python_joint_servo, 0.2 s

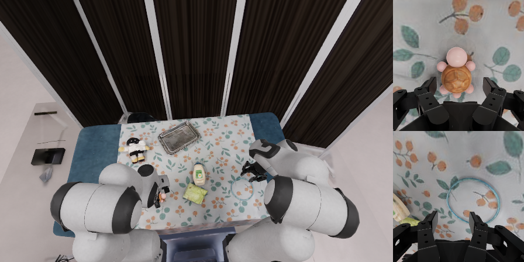R joints 25 -7 -46 -156 25 134 -56, 335 -303 103, -8 45 -89, -51 -78 -35, 48. L joints 0 -4 -12 -176 -4 166 20, 258 202 27, -9 1 -100, -95 -30 8, 72. Camera -91 -13 1201, 56 -2 -83, -4 -100 -1
right.servo_j([0.428, -0.129, -0.810, -2.724, 0.431, 2.331, -0.975])
right.gripper.move(0.048)
left.servo_j([-0.007, -0.077, -0.206, -3.067, -0.076, 2.906, 0.347])
left.gripper.move(0.072)

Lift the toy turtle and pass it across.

right.servo_j([0.459, -0.021, -0.794, -2.599, 0.611, 2.105, -0.659])
left.servo_j([0.017, -0.024, -0.215, -3.037, -0.019, 2.915, 0.293])
